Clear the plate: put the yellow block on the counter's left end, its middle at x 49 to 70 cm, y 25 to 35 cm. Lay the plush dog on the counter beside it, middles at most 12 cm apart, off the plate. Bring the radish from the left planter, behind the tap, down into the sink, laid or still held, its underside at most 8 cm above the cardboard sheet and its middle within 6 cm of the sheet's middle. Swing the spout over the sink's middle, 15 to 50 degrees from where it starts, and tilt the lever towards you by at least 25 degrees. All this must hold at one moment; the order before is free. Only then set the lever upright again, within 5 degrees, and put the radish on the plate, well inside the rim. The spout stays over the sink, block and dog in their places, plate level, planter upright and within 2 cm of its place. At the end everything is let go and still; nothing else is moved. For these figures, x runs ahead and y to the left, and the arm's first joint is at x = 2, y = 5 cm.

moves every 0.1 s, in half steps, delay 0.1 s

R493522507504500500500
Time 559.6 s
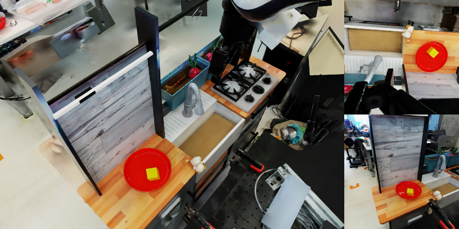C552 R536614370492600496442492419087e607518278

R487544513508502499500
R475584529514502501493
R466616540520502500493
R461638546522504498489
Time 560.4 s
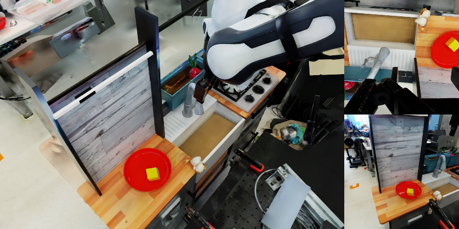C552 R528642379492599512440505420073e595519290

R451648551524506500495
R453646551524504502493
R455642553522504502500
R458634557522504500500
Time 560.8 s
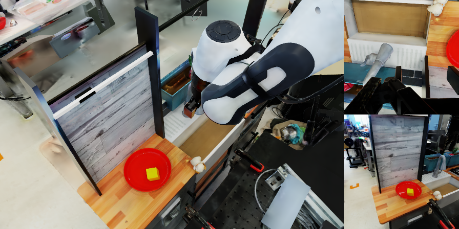C552 R523664385493597524439515422065e580526303

R458626561522504500500
R458624563524504500500
R458622563524502500500
R464616560524502500500
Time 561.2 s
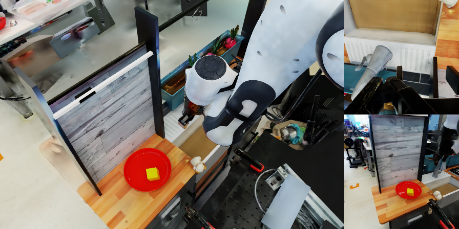C552 R519683390493594533437522426063e563538312

R470608559522500500500
R488582562518500500500
R505556566514500501500
R521530566510502501500
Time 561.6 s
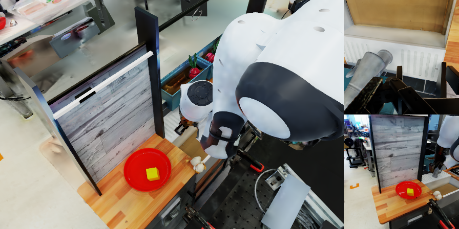C552 R517699395494591541437528428063e547553313

R529510565508502501500
R532500561506502503500
R534496557
R529498549
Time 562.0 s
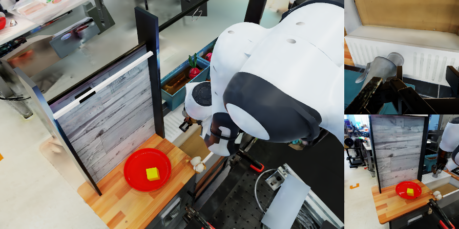C552 R522702403495590543436531430063e545558317

R524498542
R511500529502494502500
R500500520502494502500
R493502515500494502500
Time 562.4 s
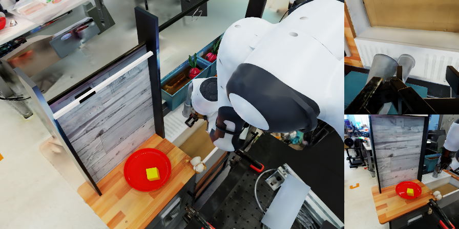C552 R527701407496590544435531431063e547558320

R489502511500494502500
R491502511
R493500511
R495500511
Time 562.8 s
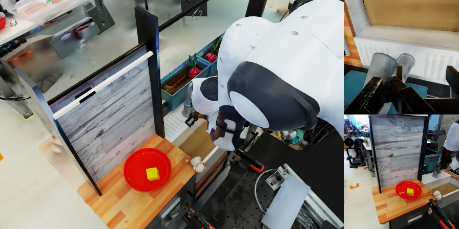C552 R527701408495590544435531430063e548558321

R497500506
R498500504
hold
hold
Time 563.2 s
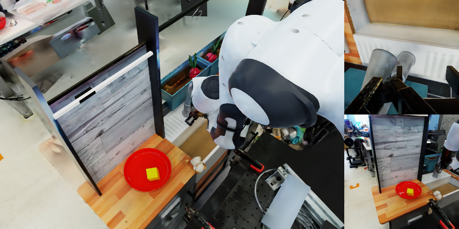C552 R526701409494590544436530429063e548559322

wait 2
R493504475494508497500
R489506451485516495500
R486512425477526492500
R487506409471534493500
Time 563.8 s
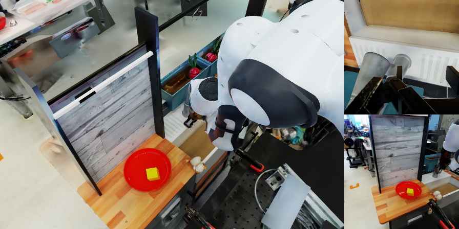C552 R525704405495591541436529429063e549558322

R493494430477530494500
R500492426475532494500
R510498417471536493500
R513498428477530494500
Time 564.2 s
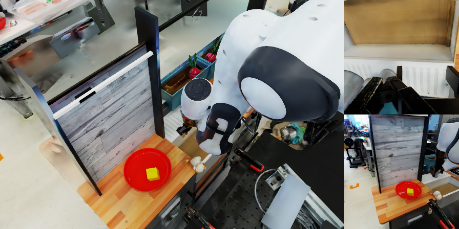C552 R522706395502595531428523434063e551555321

R514502420475532493505
R519508412473534491505
R518506422475528493500
R520506424477528492500
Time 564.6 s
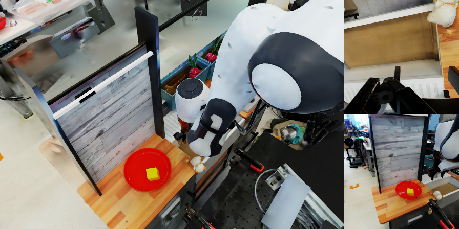C552 R522709386507598519421517441068e554553323

R525506429477528492500
R525506429479528492500
R522502437481524494500
R522500441483522494500
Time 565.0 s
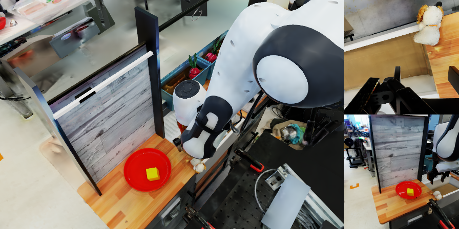C552 R523712379510599509416514448068e555553324

R523500445485520493500
R521500450487518493500
R521500452487516493500
R519500454487516493500
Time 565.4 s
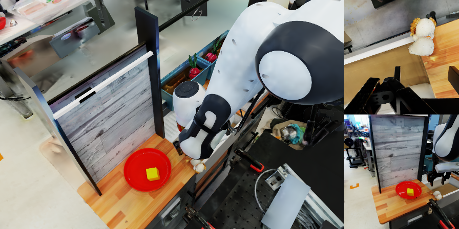C552 R524713375512599503413512452068e556553325

R519500454487516493500
R520500456487514493500
R520500460489512493500
R519498466491512493500
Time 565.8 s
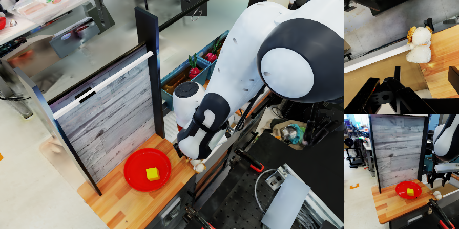C552 R524714372512599499412511454068e557553326

R517498470493510495500
R515496472493510495500
R515496472493508495500
R515496472493508495500
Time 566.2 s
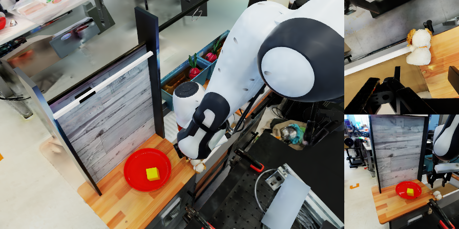C552 R525714371513599498411511455068e557553326

R512496477496508496500
R508494483498506496500
R505492489
R502490496
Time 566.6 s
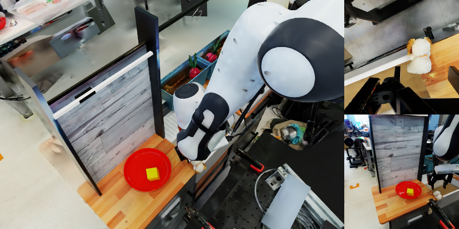C552 R526715368515599495410511458068e557553326

R500490498
R498492498
hold
hold
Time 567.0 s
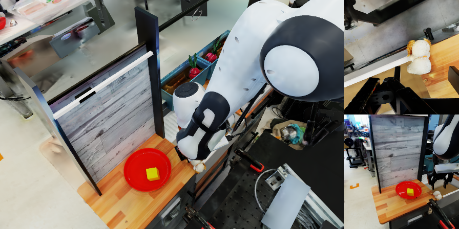C552 R526714368515599495410511458068e557552325

hold
R504502504
R505502506
R503502506
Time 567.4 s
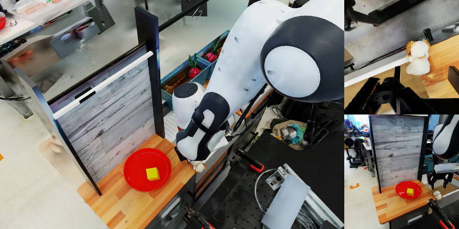C552 R526714367515599495410512458068e557552325

R500502504
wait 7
R502524502
R504542500
R506554499
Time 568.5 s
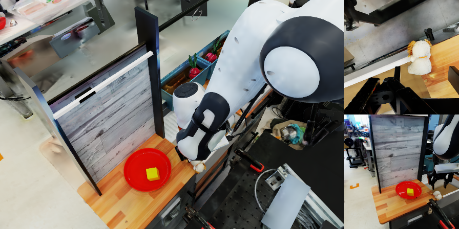C552 R527714367516599495410512458068e557553325

R502560504
R497556508
R495550511
R491544511
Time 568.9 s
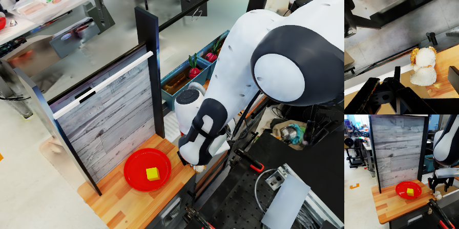C552 R529720366517598494410513458068e555556327

R491538511
R491530511
R491528511
R491530509
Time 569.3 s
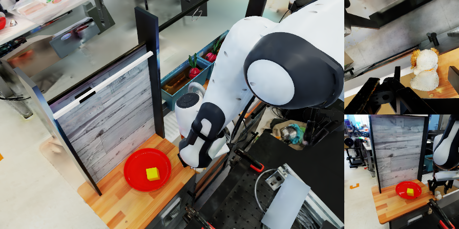C552 R529723366517598494410513458068e554559328

R491532509
R491528509
R491524509
R491518509
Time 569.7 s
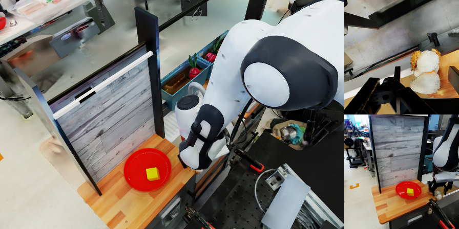C552 R530725366517598494410513458068e553561329

R491516509
R493512507
R494510505
R498506502
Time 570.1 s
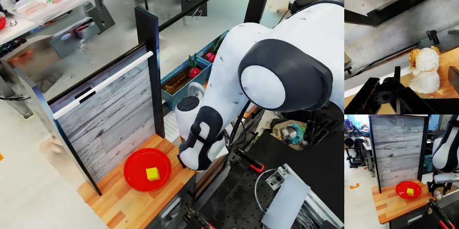C552 R529727367516599495410512458068e552562329

hold
hold
hold
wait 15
R500496500500498500460
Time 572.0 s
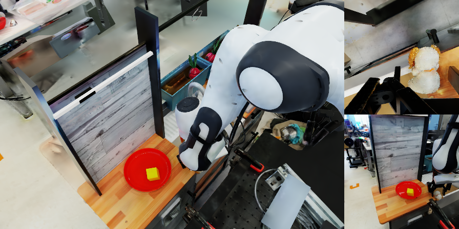C552 R528728367515599496410512458068e552563329

R500496500500498500460
R500496500500500500460
R500496500500500500460
R502498498500500500460
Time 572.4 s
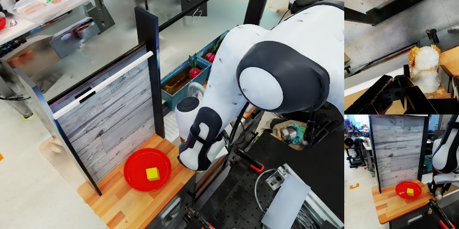C552 R528728367515599496410512458040e552563329

R502498498500500500465
R504500498500500500469
R502500498500500500469
R502500498500500500469
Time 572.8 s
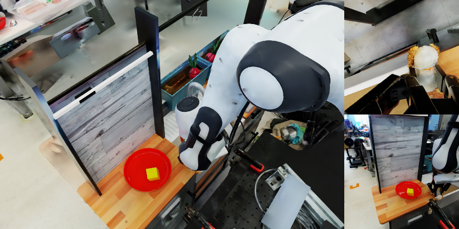C552 R528728367515599496410512458031e552563329

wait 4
R494478501500496500490
R490456501500492500490
R479426494500486500490
R470402485500480500490
R454406463498476498490
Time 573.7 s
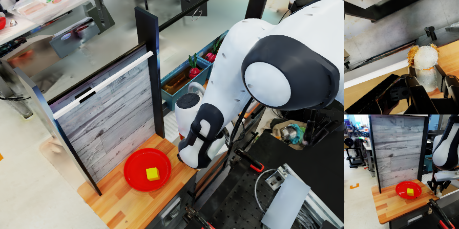C552 R526722368514599497412511455031e553559327

R442418444498474496490
R423448417497474494490
R410474403497472494490
R401492394499472494490
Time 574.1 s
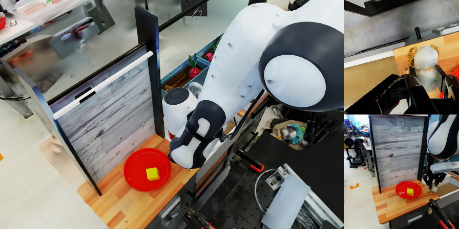C552 R516711361513599499418510444031e554551320

R397500394499474494490
R393502400501476494490
R390502409501476494490
R385504413503478494490
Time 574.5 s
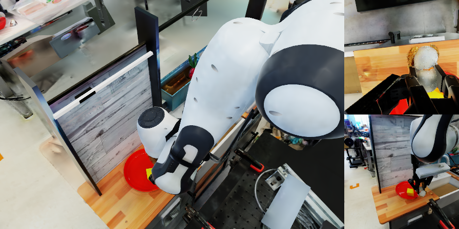C552 R500710343513599500428509431031e548550311

R383510414503478494490
R385522417503478494490
R387534419503478494490
R401560434503484494490
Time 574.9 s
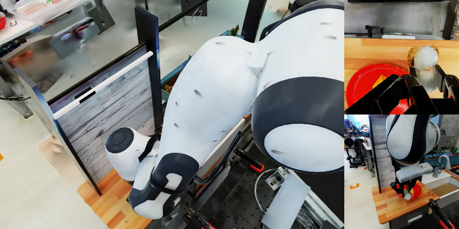C552 R484708327512599502438509422030e542552303

R412582445503488494490
R434594467503494494490
R452598483503498494490
R468584497503500494490
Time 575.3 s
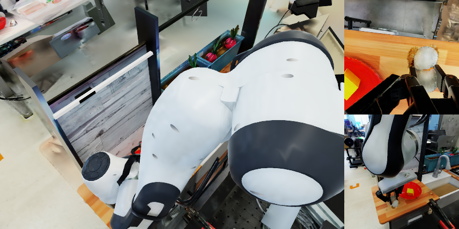C552 R473715317513599503445509417030e536560299

R474568505
R479554508
R481544508
R483534508504504498536
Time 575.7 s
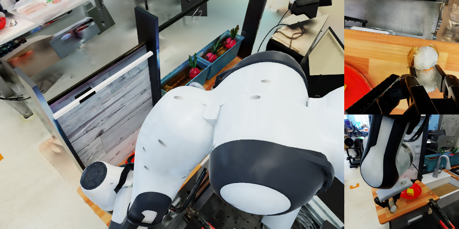C552 R472723316514599502446510417030e532567299

R485528508504504498536
R487522507504504498536
R489520507504504498528
R489520507504504498518
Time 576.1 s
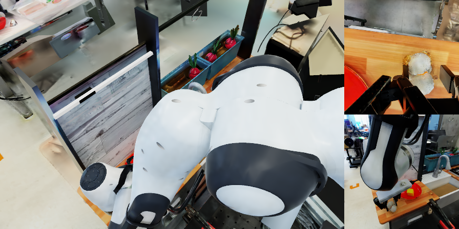C552 R471725316514599502445510417053e531569300

R489520507504504498508
R490518505
R494514503
R496506502
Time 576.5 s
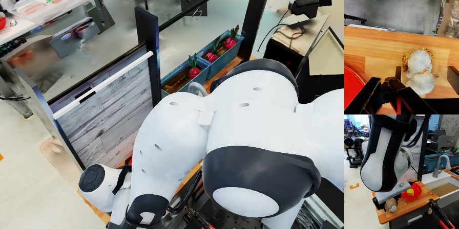C552 R470727317514599504444511418066e531570300

R498500500
R500496498
R502496498
R504496496
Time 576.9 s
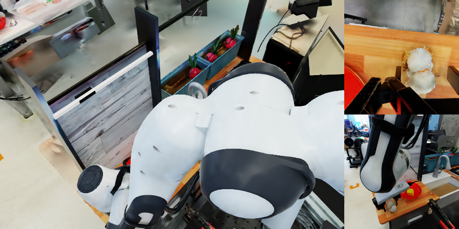C552 R469728317515599504444512418066e530572300

R504496496
R504496496
R504496498
R504496498
R504496500
R504496500
R504496500
R504496500
R504496500
R504496500
R504496500
R502496500
R502496500
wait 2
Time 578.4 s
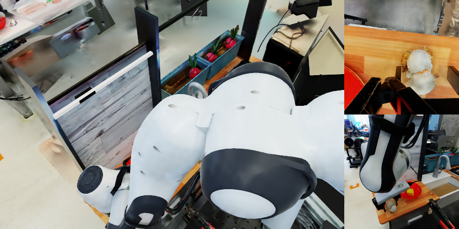C552 R470727317515599504444512418066e530571300

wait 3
R496478498
R492456499
R492426505500496502500
R495404509498492502500
